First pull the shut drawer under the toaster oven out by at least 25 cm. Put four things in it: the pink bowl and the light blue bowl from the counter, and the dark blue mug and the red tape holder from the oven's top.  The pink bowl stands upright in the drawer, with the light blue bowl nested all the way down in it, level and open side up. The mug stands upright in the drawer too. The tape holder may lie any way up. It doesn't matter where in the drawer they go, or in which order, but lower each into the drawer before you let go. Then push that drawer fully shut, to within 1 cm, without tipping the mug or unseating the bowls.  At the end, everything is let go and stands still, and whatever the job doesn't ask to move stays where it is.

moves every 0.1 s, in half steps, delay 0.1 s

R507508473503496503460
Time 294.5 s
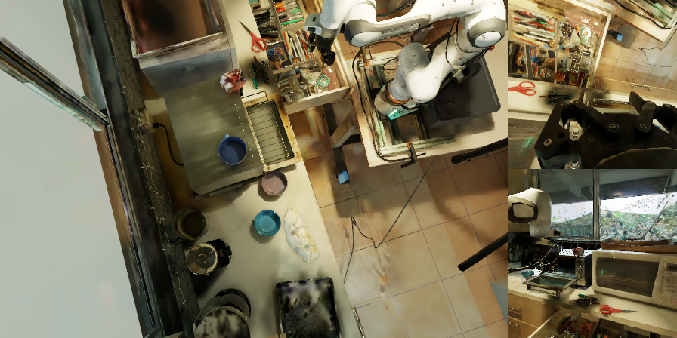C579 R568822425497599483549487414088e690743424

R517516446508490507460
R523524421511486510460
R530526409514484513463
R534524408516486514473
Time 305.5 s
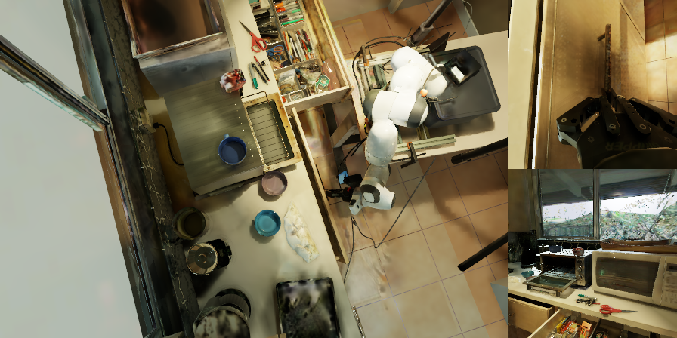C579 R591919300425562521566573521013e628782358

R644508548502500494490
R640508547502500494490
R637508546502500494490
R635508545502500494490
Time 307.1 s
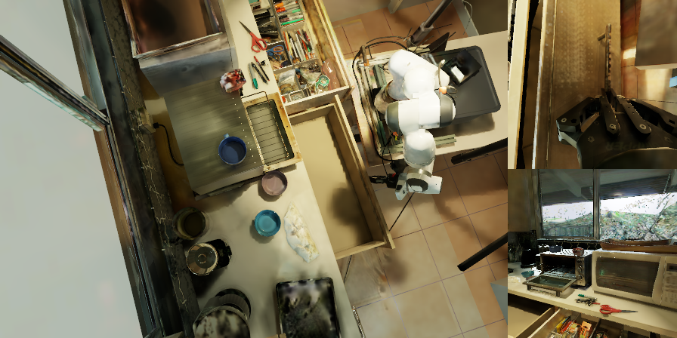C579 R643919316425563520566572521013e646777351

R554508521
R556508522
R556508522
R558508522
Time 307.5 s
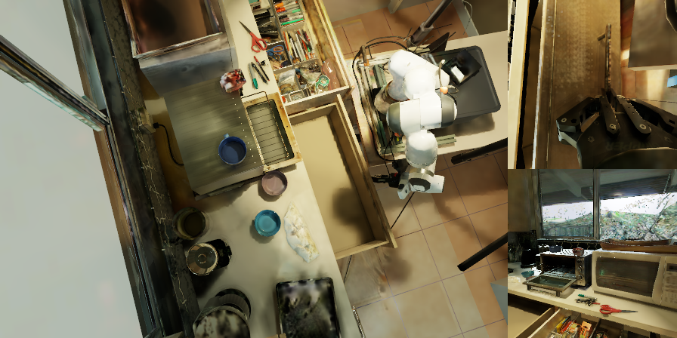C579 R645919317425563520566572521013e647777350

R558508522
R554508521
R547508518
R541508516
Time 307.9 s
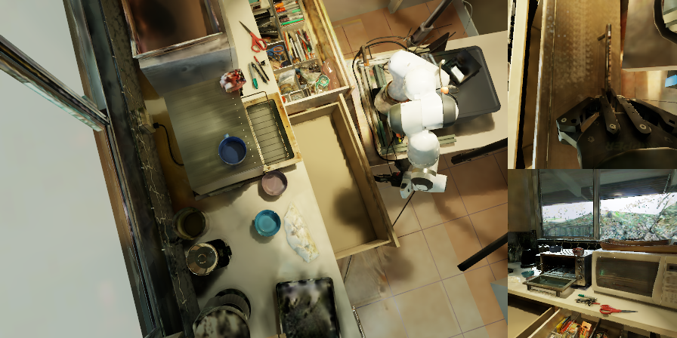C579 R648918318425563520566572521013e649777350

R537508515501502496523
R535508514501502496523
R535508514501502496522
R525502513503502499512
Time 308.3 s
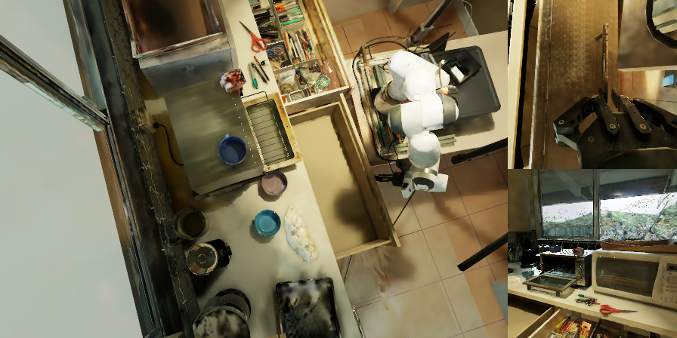C579 R651919319426564520567571521029e649777349

R514498509
R508496507
R502496505
R497498503
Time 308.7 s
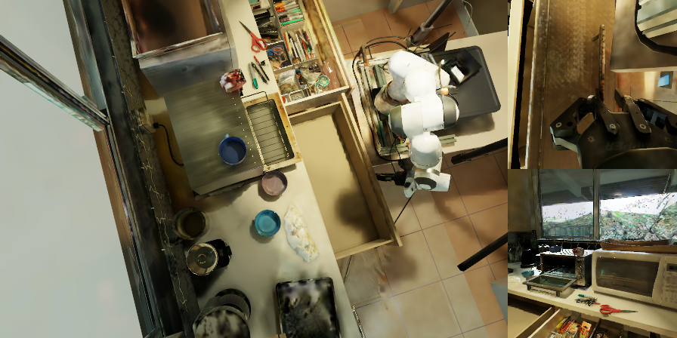C579 R654920320426564521568570521036e650778349

R493498502
R491498501
R491498501
R491498501
R491498501
R492498499
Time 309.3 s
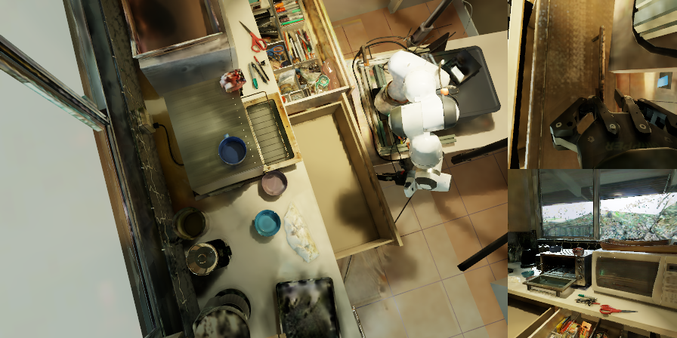C579 R654920320426564522568570521036e650778348

R492498497
R492498497
R492496497
R493496495
R495496496
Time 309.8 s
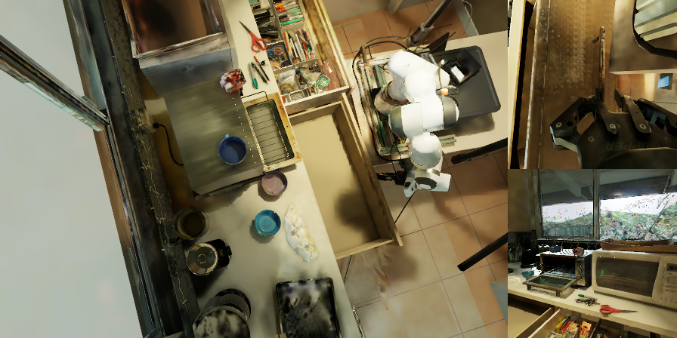C579 R654920321426564522567571521036e650778348

R495496496
R497498497
R497498497
R497498497
R499498497
R498498499
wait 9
R520480497
R540462489
R547420487501500496500
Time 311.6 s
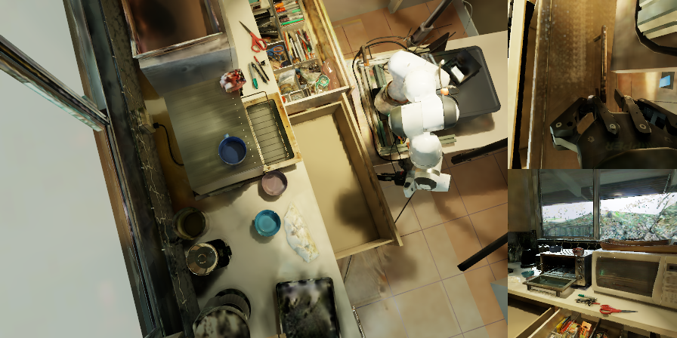C579 R654919320426564521567571521036e650777349

R546382489503502492500
R522352493501502490500
R494336500500502487500
R462336506499502485500
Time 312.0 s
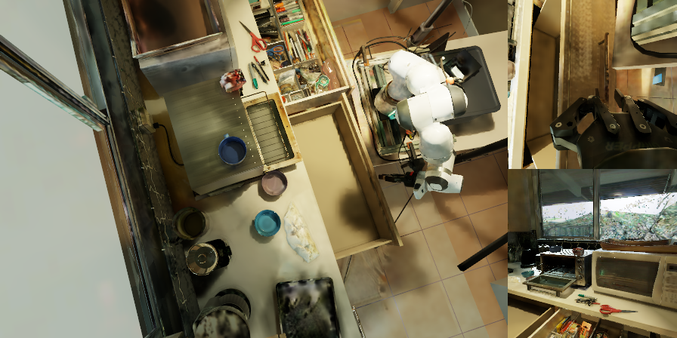C579 R660908317428566521570569521036e653770354

R444344510500502483500
R421360508498500482500
R408372504498500482500
R404398500496500486500
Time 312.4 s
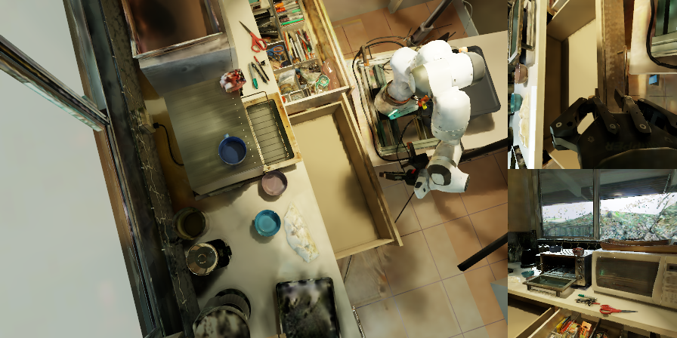C579 R651883316435572524576562520036e659751377

R410420498496498488500
R419440495495498490500
R447462494497498490500
R446472492497500490500
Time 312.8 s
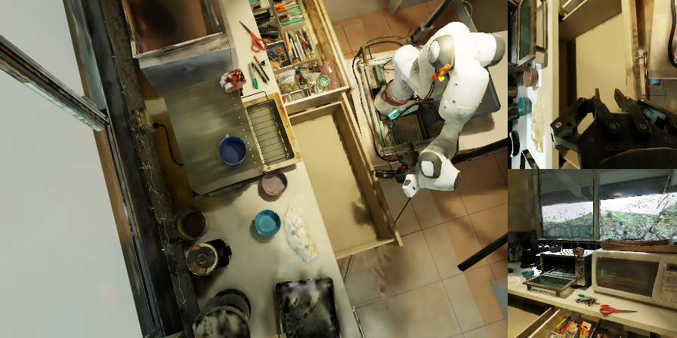C579 R636871316439575523579558520036e671743392

R443476486496500486500
R432476483497500484500
R446482483496502486500
R444480478496502486500
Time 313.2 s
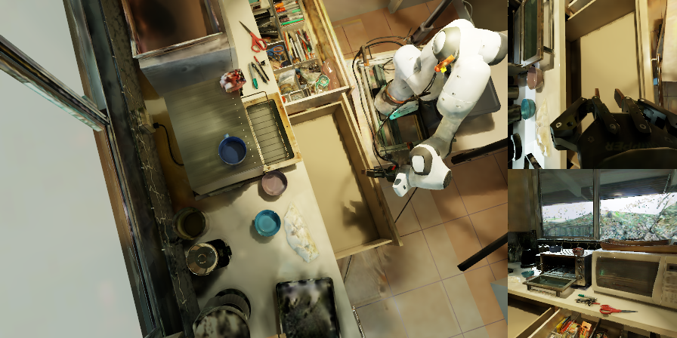C579 R627868316440577523580556520036e674743395

R442478473495500485500
R430474469495500483500
R446480473496502486500
R440482471496502486500
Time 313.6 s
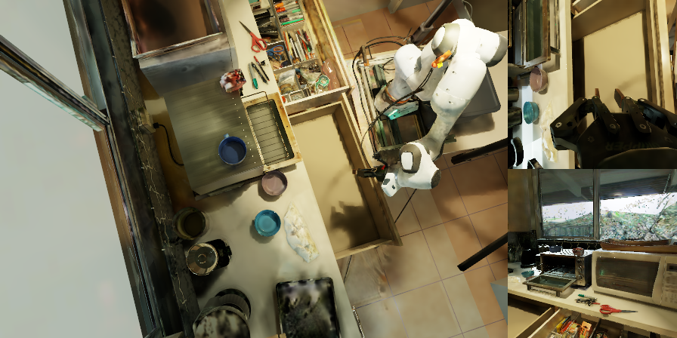C579 R614864315444579523583553520036e673742396

R439486468495500483500
R428488464496500482500
R444496466495502483500
R439502464496502482500
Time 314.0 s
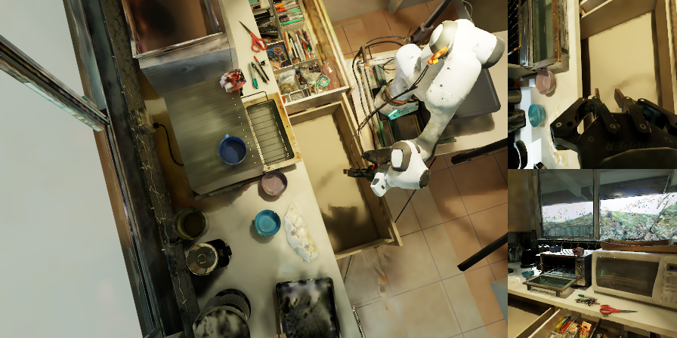C579 R603859315446581523584551520036e670742396

R435506460496502482500
R422504458495500479500
R437506461496500482500
R431510461496502482500
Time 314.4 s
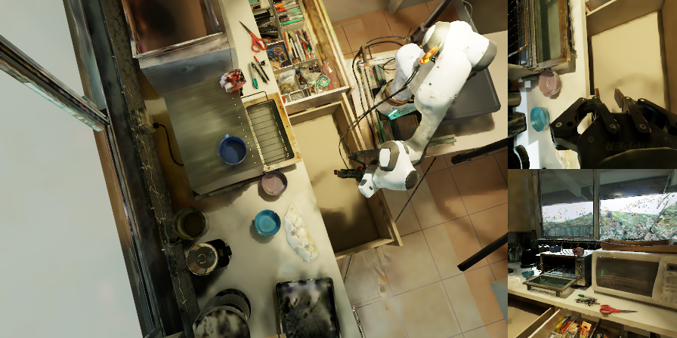C579 R592858313450583523586547519036e664743395

R427512460495502483500
R417512458496502482500
R432512464497500484500
R426516463497500484500
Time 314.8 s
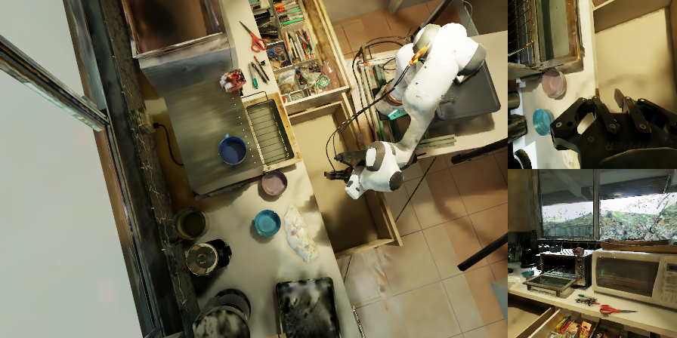C579 R582857311454586523589543518036e657745393

R421518464497502484500
R411518463499502485500
R426518468498502487500
R422520468501502485500
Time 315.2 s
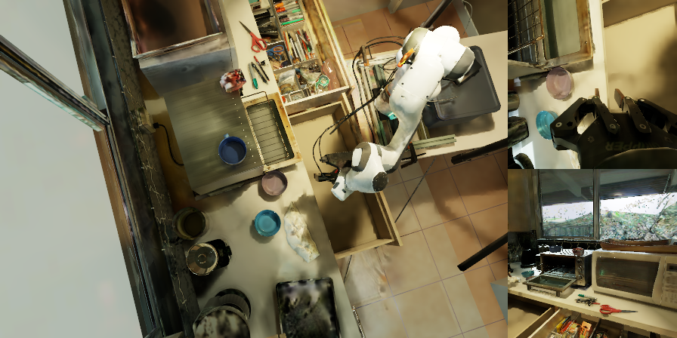C579 R571857309458588521591539517036e649748391

R418522469501502485500
R411520469501502485500
R423520471500502487500
R430522471500502487500
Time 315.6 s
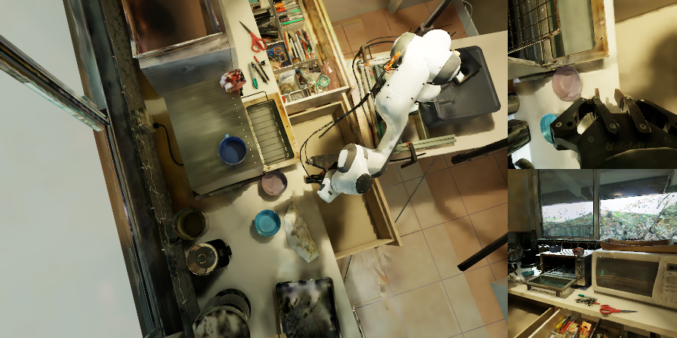C579 R561858307461590521592535517036e641751389

R440522473500502489500
R445522475500502489500
R453520477501502490500
R460520482501502490500
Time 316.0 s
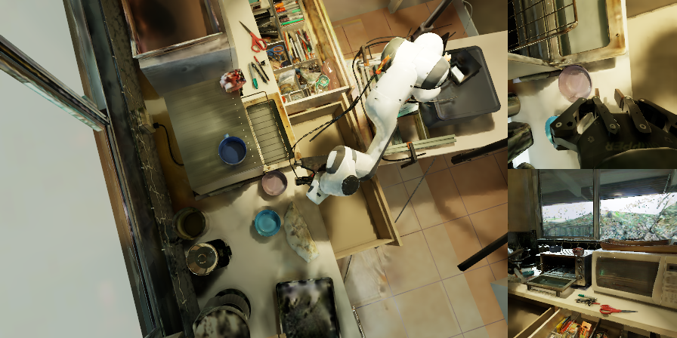C579 R551859305465591521593532517036e634755387

R466518482501502492500
R470518483501502492500
R474518484501502492500
R476518485501502492500
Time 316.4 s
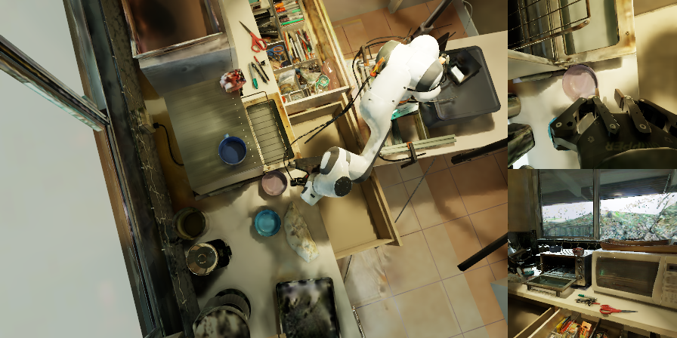C579 R547859304466592521594531517036e631758386

R476520485501502492500
R481520487501502492500
R487518489501504492500
R491518488502504494500
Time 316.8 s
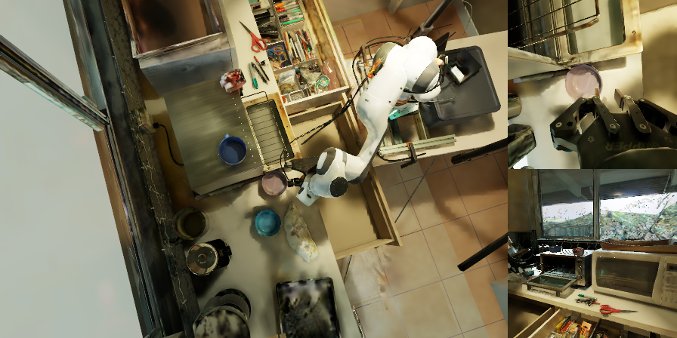C579 R544859304467592521594530517036e629759386

R495518490502502494500
R498516489502502494500
R498516489502502494500
R498514489
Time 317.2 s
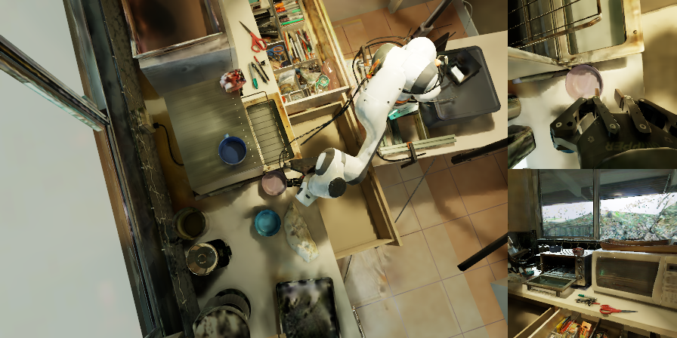C579 R544860304467592521594529517036e628760385

R497512490
R498508495
hold
hold
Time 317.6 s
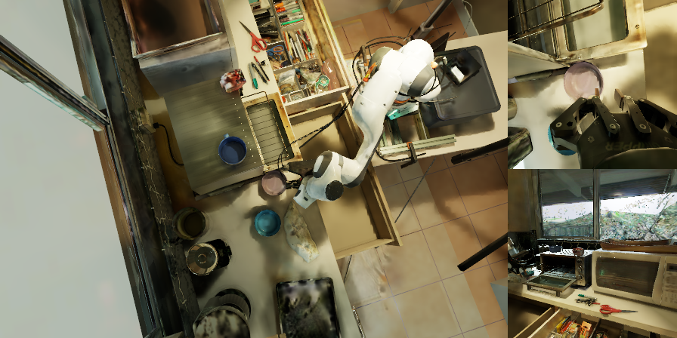C579 R543862302469593522595528516036e626762384

R503496503
R504496501
R505496504
R503496503
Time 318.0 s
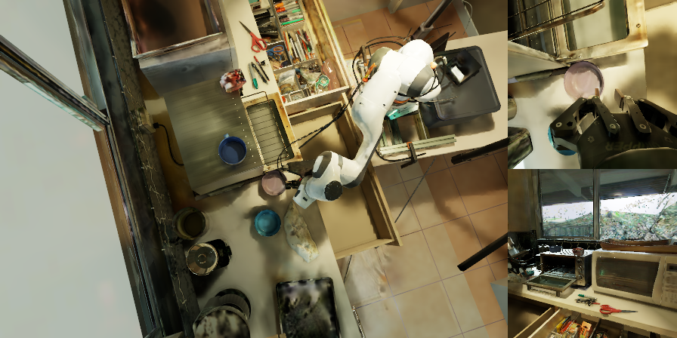C579 R543862302470593522595527516036e626763383

R502496505
R502496505
R502496505
R502496505
R502498505
R503500503
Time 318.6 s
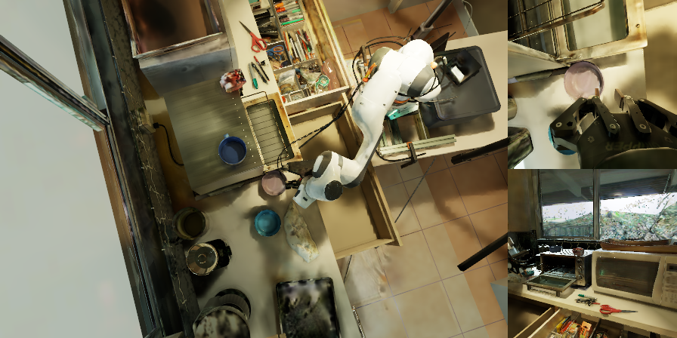C579 R543861302470593522595527516036e626763383

R503502503
R503502503
R503502503
hold
hold
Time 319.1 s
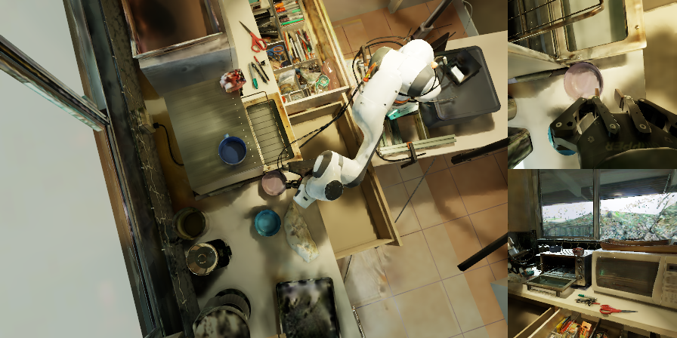C579 R543861302470593522595527516036e626762384

hold
hold
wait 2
R490526503
R481552510
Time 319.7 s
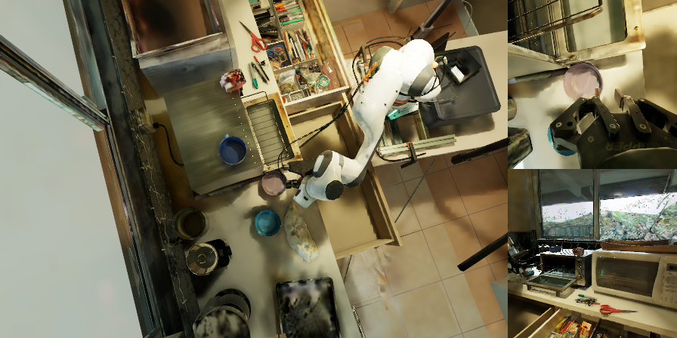C579 R543861303470593522595527516036e627762384

R472574513
R467588510
R467580503
R470568496
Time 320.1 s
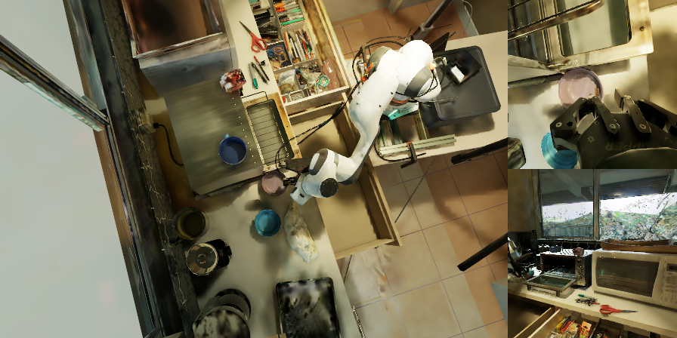C579 R542868307471593523595526516036e625763384

R476544490
R482526485496500505500
R485514482496500505500
R487508483496500505500
